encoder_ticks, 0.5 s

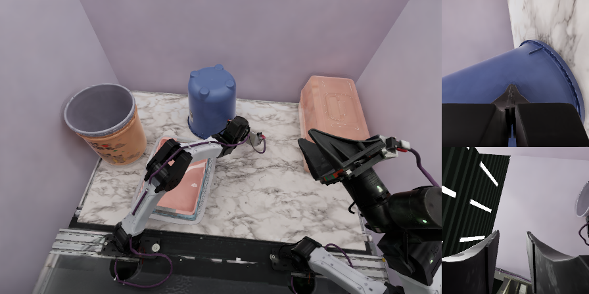R joints 45 39 85 -28 9 87, 125 -170 583, 78 55 29, 24 16 -96, 37. L joints -41 137 100 9 -23 78, 544 -36 100, 87 -24 -44, -42 13 -90, 0. Camera -137 -14 939, 54 3 -84, 8 -100 2
2557,2497,3018,1724,2154,3033,37,1582,3608,3191,2145,1787,2940,0

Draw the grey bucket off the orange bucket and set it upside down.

2557,2497,3018,1724,2154,3033,37,1565,3589,3200,2110,1770,2928,0
